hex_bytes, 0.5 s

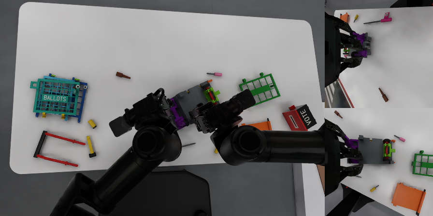R 257 788 88, 5 100 4, 46 2 -89, 16. L 155 786 137, 40 89 21, -47 0 88, 21. Camera 843, 17 97 16, 98 -18 0

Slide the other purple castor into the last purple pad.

7F18007FE7FF7FA7F1FFF7EB80080E800800800FFF
